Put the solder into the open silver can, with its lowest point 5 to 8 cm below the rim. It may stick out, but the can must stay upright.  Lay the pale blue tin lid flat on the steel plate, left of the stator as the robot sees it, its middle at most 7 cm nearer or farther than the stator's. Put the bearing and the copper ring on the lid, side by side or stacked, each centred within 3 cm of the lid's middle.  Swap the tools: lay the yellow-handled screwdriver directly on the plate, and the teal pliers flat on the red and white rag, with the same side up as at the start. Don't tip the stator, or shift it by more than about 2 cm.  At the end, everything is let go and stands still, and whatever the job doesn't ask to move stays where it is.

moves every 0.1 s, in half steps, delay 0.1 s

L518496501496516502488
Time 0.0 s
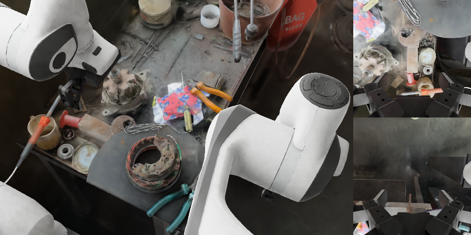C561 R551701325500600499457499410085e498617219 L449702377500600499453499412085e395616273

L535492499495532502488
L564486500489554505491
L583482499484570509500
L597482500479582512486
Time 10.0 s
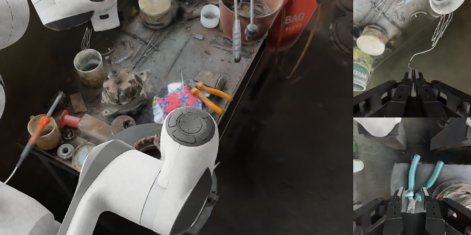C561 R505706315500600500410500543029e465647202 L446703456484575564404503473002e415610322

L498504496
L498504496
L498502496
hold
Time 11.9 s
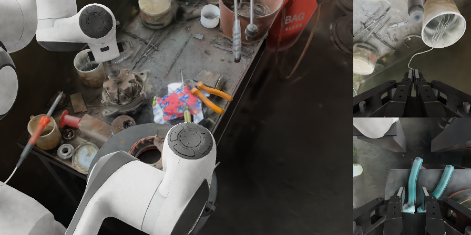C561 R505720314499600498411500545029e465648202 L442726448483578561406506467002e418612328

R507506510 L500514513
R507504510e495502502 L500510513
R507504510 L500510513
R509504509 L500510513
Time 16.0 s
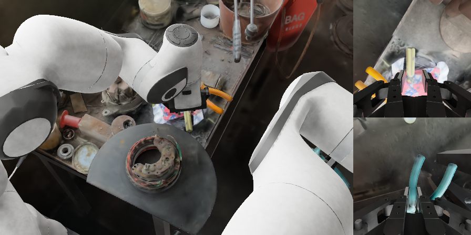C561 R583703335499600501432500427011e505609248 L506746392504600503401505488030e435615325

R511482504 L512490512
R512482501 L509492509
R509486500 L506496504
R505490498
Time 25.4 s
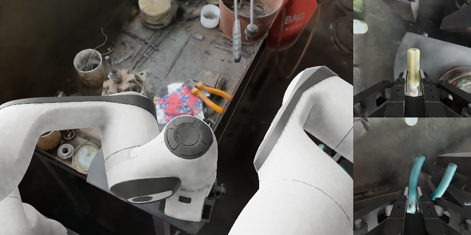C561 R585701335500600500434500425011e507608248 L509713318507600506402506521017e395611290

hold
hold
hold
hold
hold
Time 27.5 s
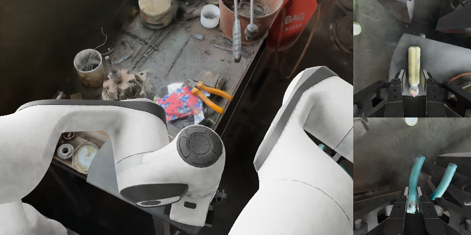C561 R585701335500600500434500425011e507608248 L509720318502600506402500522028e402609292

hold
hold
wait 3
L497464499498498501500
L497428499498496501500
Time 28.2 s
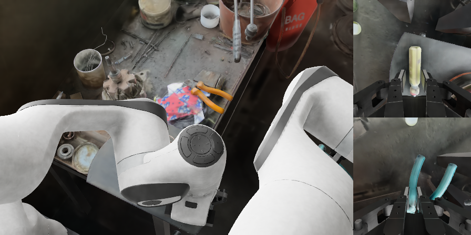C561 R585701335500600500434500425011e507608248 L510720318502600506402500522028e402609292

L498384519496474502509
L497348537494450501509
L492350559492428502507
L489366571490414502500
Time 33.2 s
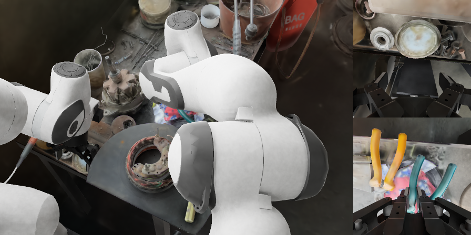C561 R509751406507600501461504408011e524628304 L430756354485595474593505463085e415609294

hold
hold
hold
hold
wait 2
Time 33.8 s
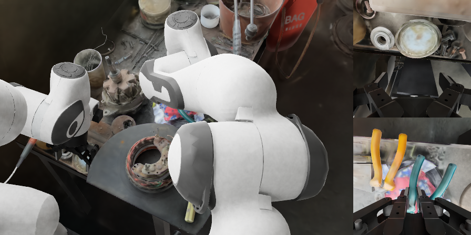C561 R509751406507600501461504408011e524628304 L430756354485595474593505463085e415609294

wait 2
R501518497496500502490 L507524497499496498500
R501534497494500501490 L514548492499490498500
R501544497494500501490 L514570492499490498500
R499552503494500501490 L513582490497492497500
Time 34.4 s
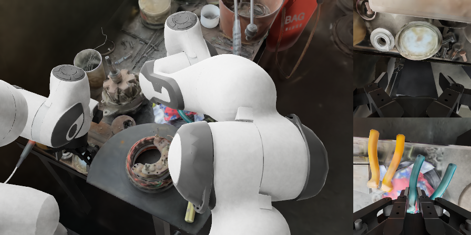C561 R509752404507600500461502408011e525628305 L430758354485596477593506465085e416609296

R500548509 L512578492495494498500
R500542513 L508568494493496499500
R499528518 L506548495493496499500
R497518521 L506532499495496498500
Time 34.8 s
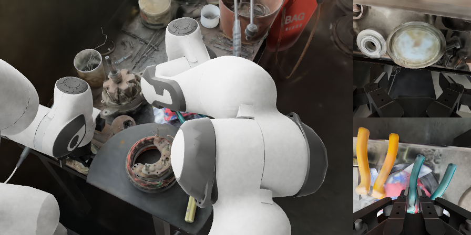C561 R510758402507600496461499408011e525630306 L431767353486596477594506466085e418608308

R496512524 L507518506495496498500
R496512526 L508512507
R496512526 L507508510
R496512524 L507508510
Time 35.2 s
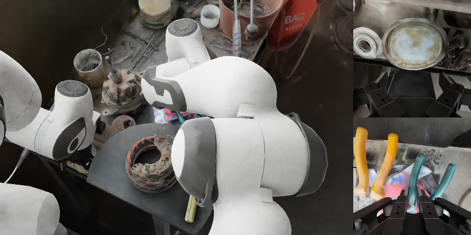C561 R510758402507600496461499408011e525631307 L431769352486596476594505467085e419609313

R495512522 L506508508
R497510517 L506508504
R498508510 L504506500
R500502504
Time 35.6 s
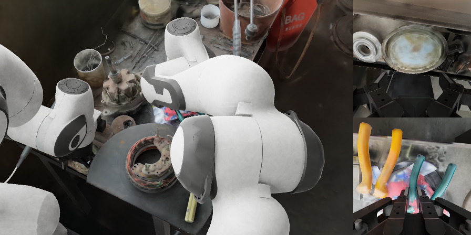C561 R509759405507600497461500408011e525632309 L432770353487596475595504468085e419609315

hold
hold
L498496501
L498496501
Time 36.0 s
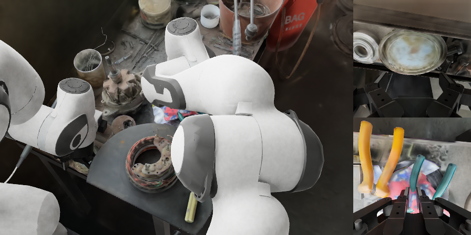C561 R509760405507600497461500408011e525633309 L432771353487596474595504468085e419610317

L498496501
L498496501
L498496501
L498496501
L498496501
R501498497498500501516 L500498509506500499500
R501498497498500501516 L501502517509500496500
R501498497498500501516 L505502524511500495500
R501498497498500501507 L505504526513500494500
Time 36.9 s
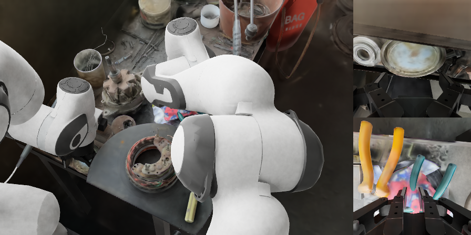C561 R509760405507600497461500408024e525633309 L433770355488596477595504468085e419610317

L505504526513500494500
L507506525513500494500
L506506523512500492500
L506508523512500492500
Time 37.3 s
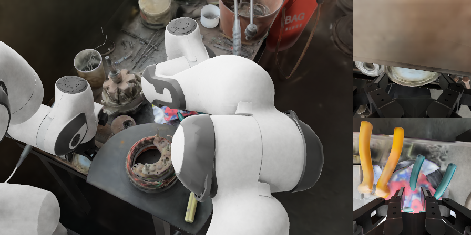C561 R509760405507600497461500408028e525632309 L434770361491598484595503468085e419610317

L503510512506500495500
L499512503
L498512495
L497512493
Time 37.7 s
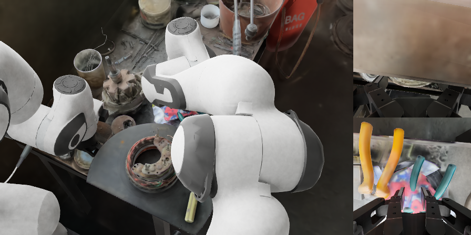C561 R509760405507600497460500408028e525632309 L435770364493599488595503468085e419610317

L497512493
L497512493
L497510493
L498508495
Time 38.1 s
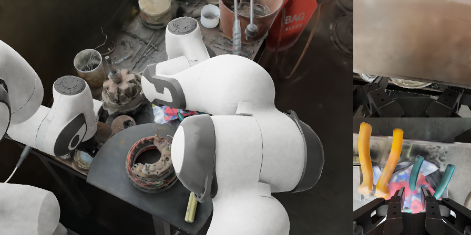C561 R509759405507600497460500408028e525632309 L435770363493599488595503469085e419610318

L497506497
hold
hold
hold
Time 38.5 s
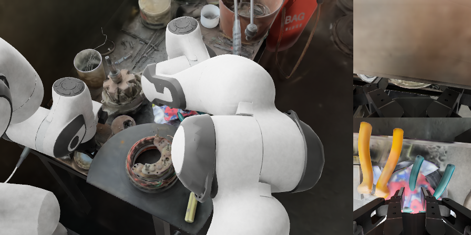C561 R509759405506600497460499408028e525632309 L435771363493599488595502469085e419610319

hold
hold
L500500500500500500488
L502498499500500500488
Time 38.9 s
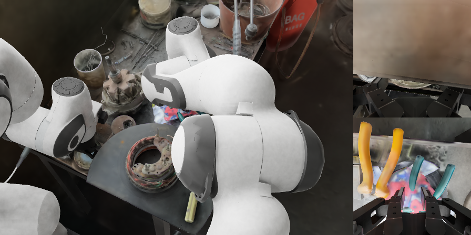C561 R509759405506600497461499408028e525632309 L435771363494599487595502468084e419610319

L502498499500500500490
L502500499500500500492
L502500499500500500492
L502500499500500500492
L500492496498500501490
L498484492495500502490
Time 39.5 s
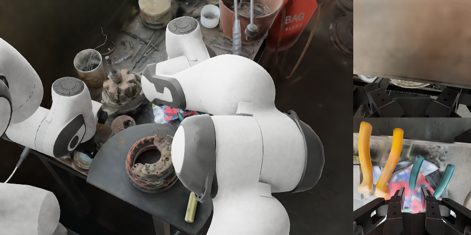C561 R509759405506600497461499408028e525632309 L435771363494599488595502468081e419610319

L496474486491500504490
L495464480489500505490
L495452478489500505490
L497444484491500504490
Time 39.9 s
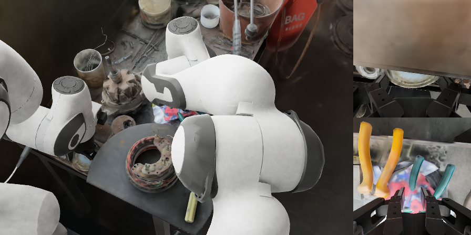C561 R509759405506600497461499408028e525632309 L434770360492598484595502468081e418610317

L498450492495498502490
L501460497
L502470499
L503478497
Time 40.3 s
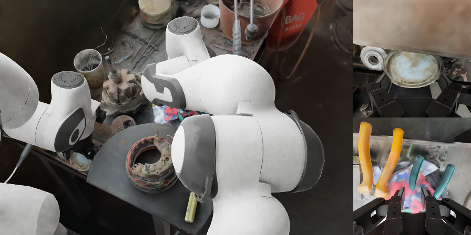C561 R509759405506600497461499408028e525632309 L433766359491598481595502468081e418609310

L504482494
L503484497
L502488499
L500492500
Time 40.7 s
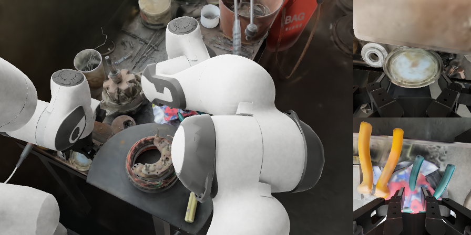C561 R509759405506600497461499408028e525632309 L433764359491598480595502468081e417608307

hold
hold
hold
L499504498
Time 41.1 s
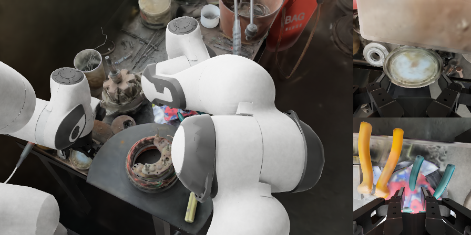C561 R509759405506600497461499408028e525632309 L433763359491598481595502468081e417608305

L499504498
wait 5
R502466499 L500480500498500501490
R504432498 L500458496
R519388489502500499510 L499424498
R535352480502500499510 L502396504
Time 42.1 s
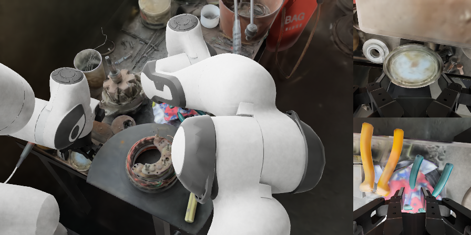C561 R509756405505600496460499408029e525631307 L433762357491597478595502468081e416608302

R559342460502502499506 L500366515512502497490
R577346443 L498348521518502496490
R597368423502502499508 L494342520519490494490
R610390408502502499508 L490342518518476492490
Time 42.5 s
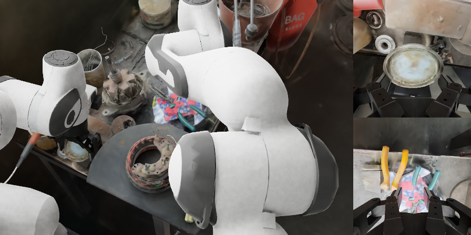C561 R517733403504600497459499409039e525622296 L433746359492598480595502468081e412611282

R616408397502502499514 L492352512509458491490
R616418388502502499508 L491362509501444493490
R614426380502502499514 L499368503492428493490
R611430372502502499508 L507372501488418492490
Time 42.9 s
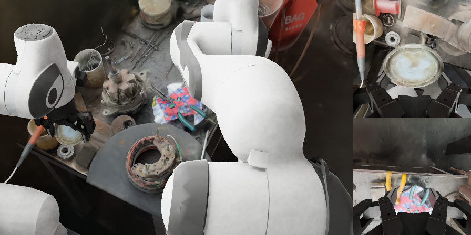C561 R534718392502600497458499409055e522614282 L433725361501598482599497487081e409619263

R606436366504504498514 L529390487482412495490
R603440359504504500509 L548406476479410497490
R598446354504504500520 L572436456473410499490
R595450351504504500514 L591458443470410501490
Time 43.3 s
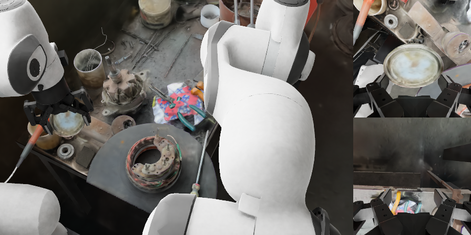C561 R551708376500600498457499410073e517610268 L439710358516596476595491529081e412622257

R584458361502504499510 L601486432470416503490
R572464373502504499500 L604504429471422504490
R542478413 L586532432479440507490e524548443
R517492446 L568554438486458508490e515548447
